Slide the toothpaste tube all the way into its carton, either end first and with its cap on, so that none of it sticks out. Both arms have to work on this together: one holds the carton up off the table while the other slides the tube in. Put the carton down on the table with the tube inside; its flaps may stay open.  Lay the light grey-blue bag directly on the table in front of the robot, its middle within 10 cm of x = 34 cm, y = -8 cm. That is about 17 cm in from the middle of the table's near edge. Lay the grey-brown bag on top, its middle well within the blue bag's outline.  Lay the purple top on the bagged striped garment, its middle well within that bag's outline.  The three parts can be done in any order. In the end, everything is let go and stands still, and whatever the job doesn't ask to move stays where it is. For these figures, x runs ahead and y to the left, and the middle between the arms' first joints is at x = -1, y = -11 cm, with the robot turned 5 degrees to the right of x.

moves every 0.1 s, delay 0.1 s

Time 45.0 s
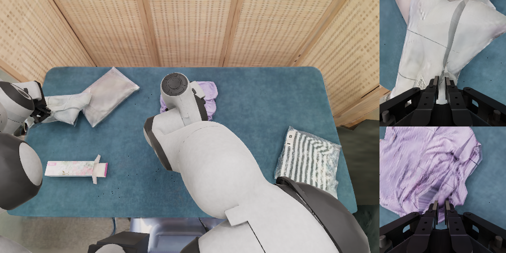C569 R498689339503599512555508417010e526568234 L357685339498599511539511408010e422566251

R542426485478492502491 L536432480480495497490
R540429484479491503491 L544440478482494497490
R536442485482491503491 L548457479487494498490
R533454486485491503491 L548472480491494498490
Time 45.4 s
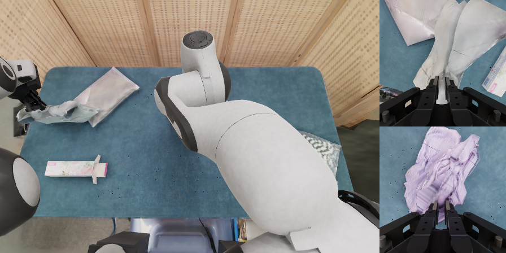C569 R512671337504600496559494419010e534563232 L367669336499600495543496410010e426562245

R531463487487492503491 L547482481494494498490
R520475489491493503491 L535489481496496498490
R523479490493493503491 L536493480497496498490
R528480489494492503491 L538494478498496498490
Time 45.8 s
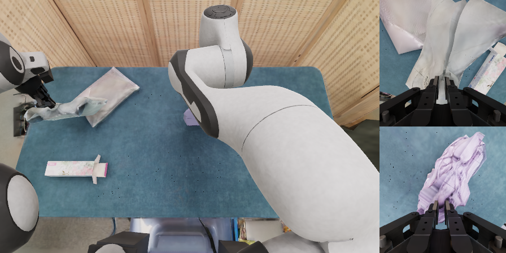C569 R521663336504599488562488423010e538561231 L378666335499600491548492412010e428559241

R537478488494491503491 L544495477499495497490
R531480489495492502491 L538495479499496497490
R535481489496492502491 L540495480500496497490
R537483489497491502491 L542495481500496498490
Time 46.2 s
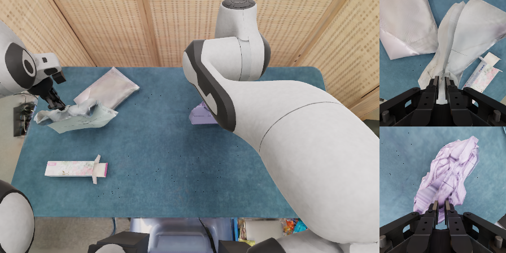C569 R531659335504599485566486426010e541561231 L388666332500599489552491415010e429556236

R542484488498490502491 L546495480501496498490
R534486488498492502491 L539496483501497498490
R536486486498492502491 L541496483502497497490
R537486484498491502491 L541496483502496498490
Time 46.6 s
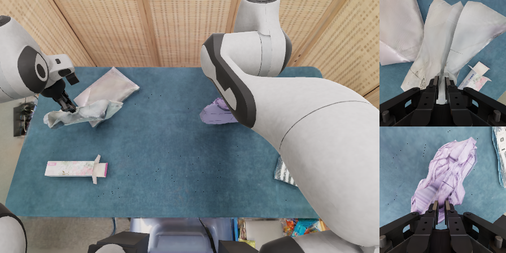C569 R543657336505599485570486430010e545560230 L399665330500599488556490418010e430554232

R541485483498490502491 L545497483502496498490
R532487483497492502491 L538497484502497498490
R534487483497492502491 L540497485502497498490
R536487484498491502491 L540497484502497498490
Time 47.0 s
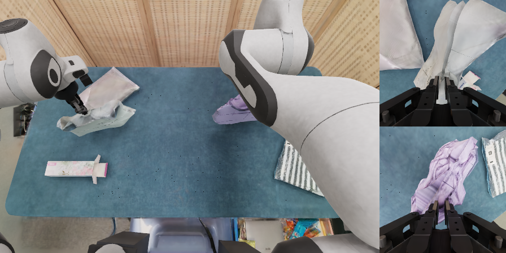C569 R555654335506599485574485434010e548559229 L409665328501599488560490420010e430553228

R541486484498490502491 L545497483502496498490
R532488485498492502491 L537497485502497498490
R533487484498492503491 L538497484502497498490
R534487484498491503491 L539497484502497498490
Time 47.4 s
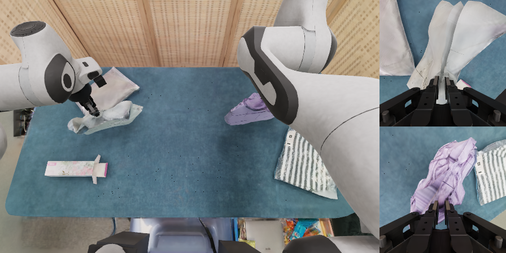C569 R566652335507599485577485438010e550558229 L420665326502599489563490423010e430552225

R540486484498490502491 L543497483501496499490
R531487485498492502491 L536497484501497499490
R533487486498492502491 L537497485502497499490
R534486486498491503491 L539497484502497498490
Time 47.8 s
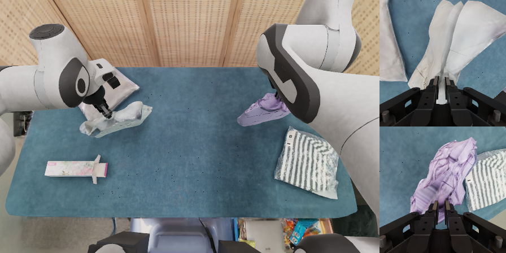C569 R579650333508599485581485443010e553558228 L432665324502599489567490426010e431551222

R539485487498490502491 L543497483502496498490
R531486488498492502491 L535497484501497498490
R532488485499493503491 L538497484501497498490
R533490482499492503491 L540497484501496498490
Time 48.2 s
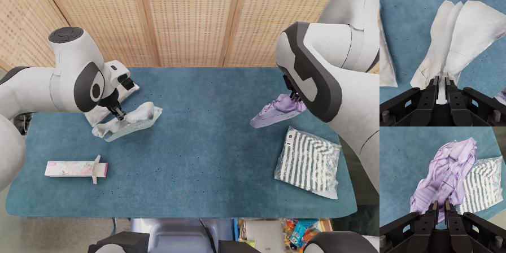C569 R590649332509599486583485447010e556557227 L441665322502599489570490429010e432551221

R537492480500492503491 L544497483502495498490
R534498472501493504491 L549498482502495498490
R529504466503494505491 L551498481502495498490
R521508463505494505491 L549499481501495498490
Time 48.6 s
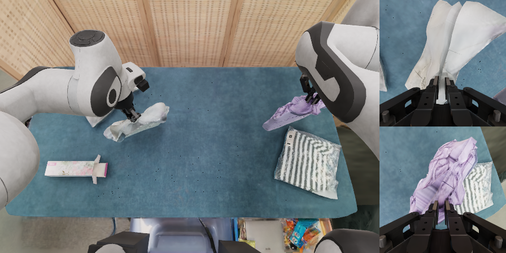C569 R602649327508599486585486450010e558556225 L454665320502599490573492433010e433550220

R516512458506495505491 L540508478501496497490
R513514454507496506491 L532518474501497497490
R509513455507496505491 L523522474501498497490
R509514454507496506491 L521524468503498498490
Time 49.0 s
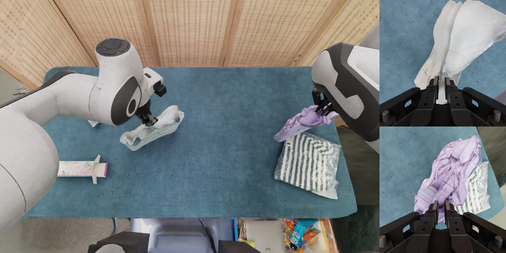C569 R609654318506599491586490450010e561554218 L464668316501600491575493435010e435550219

R509514453507496506491 L521522464504499499490
R508513457507496505491 L520518463505500499490
R508515457508496505491 L520514459506501500490
R508518457508496506491 L519511456508501501490
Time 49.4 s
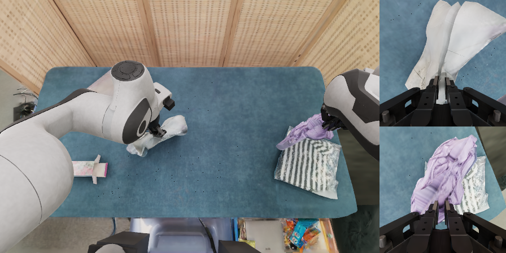C569 R615659307503600496587495450010e563551211 L470676309500600494576496436010e435550218

R506519459507496506491 L517508458508501501490
R506522460508497506491 L518509456508501502490
R505524461508497507491 L518511456508501502490
R503523465508497506491 L516510459508501502490
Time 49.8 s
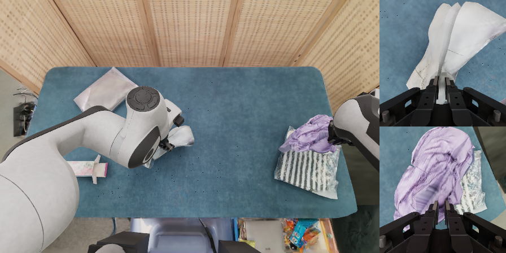C569 R620665297500600501587500451010e565550205 L475680299496600501576504435010e434549214

R504525465508497506491 L515514459508501502490
R505526466509497506491 L514518460508501502490
R504524469508497506491 L512518463508501502490
R504527469509497506491 L512523465508501502490
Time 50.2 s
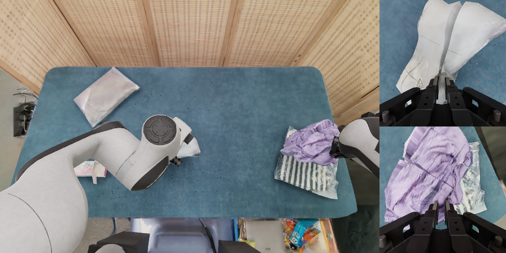C569 R625675287496600508587507451010e566550203 L481686289492599510576512436010e435549211

R504530471509498505491 L511527467508500502490
R503530475508498505491 L509527471507500502490
R503534478507498504491 L507531476506500502490
R503534483506497503491 L505532481505500502490
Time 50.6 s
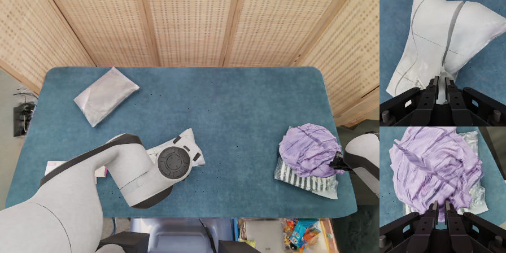C569 R627683280491598516586515452010e568550204 L484693282489598518575520437010e438549213

R503533486505497503491 L503531485505500502490
R503530488504497502491 L503528487504500502490
R502522491503498501491 L502520489
R501519493503498501491 L503516493
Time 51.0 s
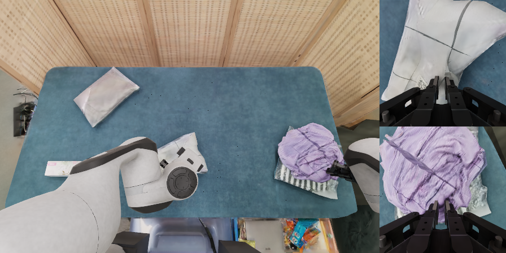C569 R629690277490598519586518453010e568552209 L485700279486597522575525438010e442551217

R499516494503497501491 L503512496502501500490
R498515495503497501491 L502511497
R498514496502497501491 L502511497
R497513497502498501491 L502511497501501500490
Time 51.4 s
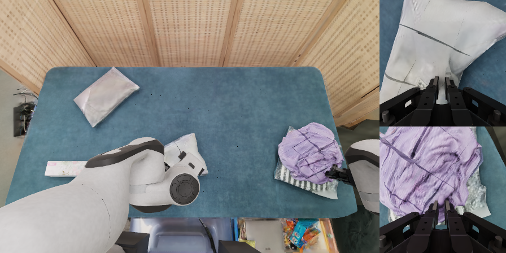C569 R629694275489597520586520453010e569553213 L485703278486596524574526439010e445552220

R497513497502498501491 L501511497
R498513498502498501491 L501512497501501501490
R498511498502498501491 L501510497
R498508499502498501491 L501507497
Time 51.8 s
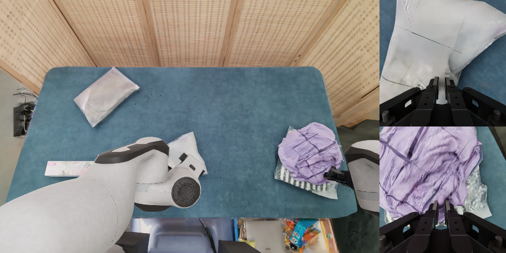C569 R629696274488597521586521453010e569554215 L485706278485596525574528439010e446553222

R498505500 L501504497
R498504501 L501503496
R497503501 L501503496
R497503501 L501503496
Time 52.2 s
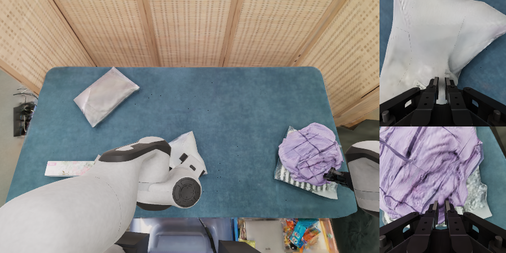C569 R629697274488597522586521454010e570554216 L486706279485595525574528439010e447553223

R498502501 L501503496
R498502500 L500503496
L500502497
L499502497
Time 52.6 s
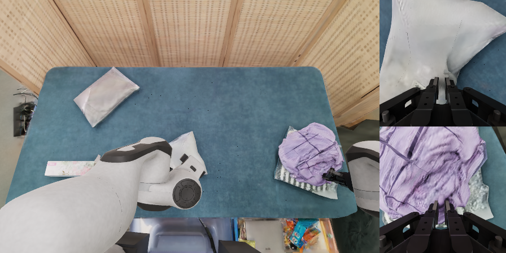C569 R629698274487597523587522455010e570554216 L486706278485596526574528438010e447553223

L499502498
L498502498
L498502498
L498502498
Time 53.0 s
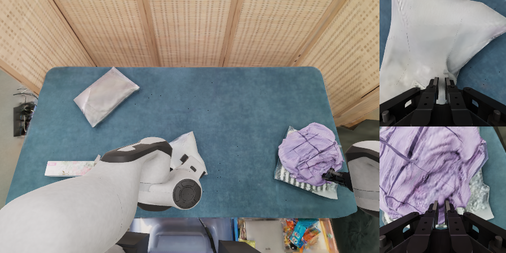C569 R629698274487597523587522455010e570554217 L486706278485596526574528438010e447553223

L498502498
L498502498
L498501498
L498501498
L498501498
R500499500500500500523 L498501498500499500523
R500499500500500500523 L498501498500499500523
R500499500500500500523 L498501498500499500521
R500499500500500500514 L499500500500499500512
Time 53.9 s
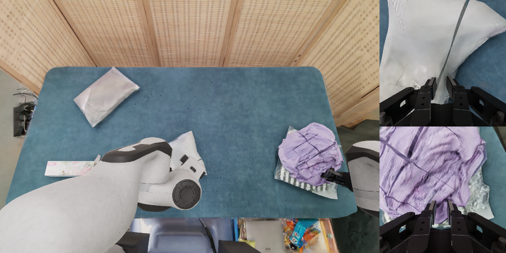C569 R629698274487597523587522455028e570554217 L486707277485596525574528438030e447553224

R500496500500500500505 L499486502
R500494500 L502470505
R500491500 L498455510501501499500
R500488500 L493444514501504500500
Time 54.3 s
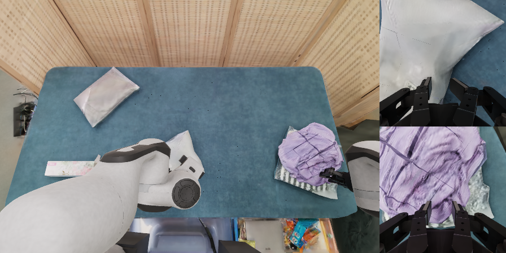C569 R629698274488597522587521456033e570554216 L485705278485596523575526439032e445552220

R500486500 L488439516501505500500
R499484500 L479449522501507500500
R499483499 L471463528499509500500
R498483498 L465476532498510501500
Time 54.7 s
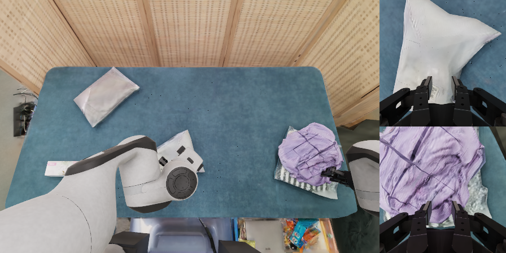C569 R630695275489597522588521456033e570553214 L482694284487596524571526435032e439550215

R496486497 L471485526498508501500
R494485496 L474489528498509500500
R493484495 L478490531498510499500
R493482495 L476492537497511499500
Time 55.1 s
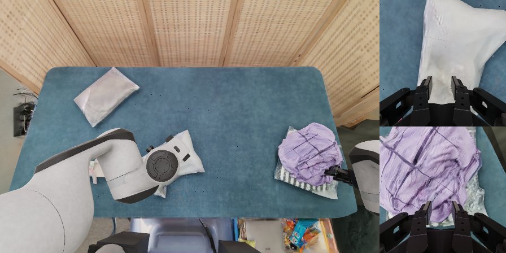C569 R631692276489597523588520456033e569552211 L472693291487597522566525429032e435549214

R493484496 L481493534498509499500
R493483496 L481494537498509499500
R493483495 L481495539498510499500
R493481495 L478496543497511499500
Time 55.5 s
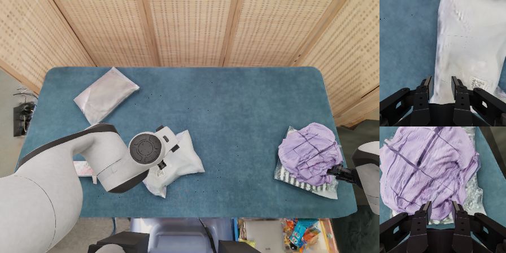C569 R631688276489597523588520456033e569551207 L464693299489597520560523423032e435550218

R493484495 L482495538498509499500
R492483495500501503540 L480496540498510499500
R493483494500501503540 L480496541498510499500
R493481494499501502540 L477496544498511499500
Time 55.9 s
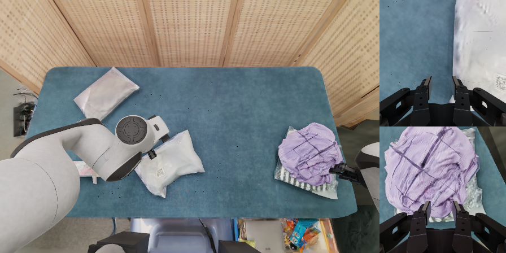C569 R630684276489597523588520457049e568550203 L455694309490598517553519417032e436552223

R494484494499501502540 L482495538499509499500
R494483494500502502532 L480496540499510499500
R495483493500502502524 L480496541498511499500
R496482492500502502515 L477496545498512499500
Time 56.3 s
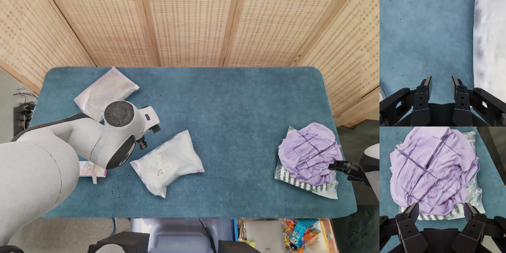C569 R630680277489597523588520457080e568550199 L449695317491598516547518414032e437553228

R495484492500501502506 L482495538498510499500
R495484492 L483496538497510499500
R495483492 L483496539496510499500
R495482492 L481495542496511498500
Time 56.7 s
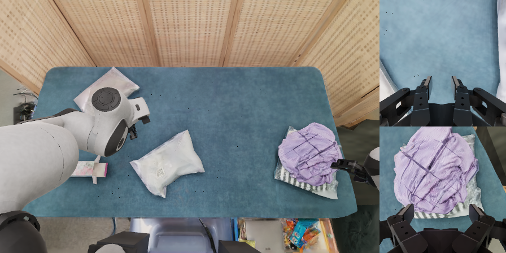C569 R630676276489597523588521457085e567549195 L440696326492599515539517410032e437556235

R495484493 L486494537497509498500
R496484494 L484495538496510498500
R496484494 L484495539496510498500
R496483494 L482495543495511498500
